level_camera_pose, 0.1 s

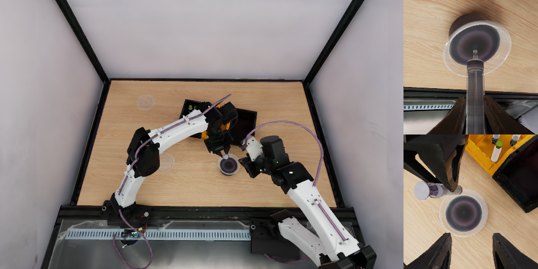R 168 781 335, -40 76 51, 78 -1 62, 37. L 93 824 376, 32 91 -25, 90 -21 39, 15. Camera 968, 0 87 49, 100 0 0
R542695334460576551578499562037 L523706344532591475590479539015

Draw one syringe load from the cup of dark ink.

R545702325462583541573499568036 L529705341534587464585488552000
